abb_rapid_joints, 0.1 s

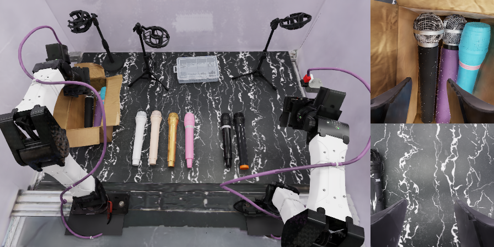R joints -20 55 49 -39 -12 -9, 262 -368 176, 73 -6 -68, -8 -100 -1, 61. L joints 14 99 83 -43 -2 7, 399 412 138, 50 15 -85, 16 -98 -8, 46. Camera -131 -17 834, 49 2 -87, 1 -100 -2
T_ROB_R: MoveAbsJ [-19.9,54.7,49.4,-38.6,-11.6,-9.4], vmax, fine, tool0;
T_ROB_R: g_MoveTo 61.4;
T_ROB_L: MoveAbsJ [13.6,99.1,83.2,-42.5,-1.7,6.5], vmax, fine, tool0;
T_ROB_L: g_MoveTo 46.0;

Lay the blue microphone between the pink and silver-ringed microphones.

T_ROB_R: g_MoveTo 61.5;
T_ROB_L: MoveAbsJ [20.0,94.5,79.2,-39.5,18.3,6.0], vmax, fine, tool0;
T_ROB_L: g_MoveTo 46.2;
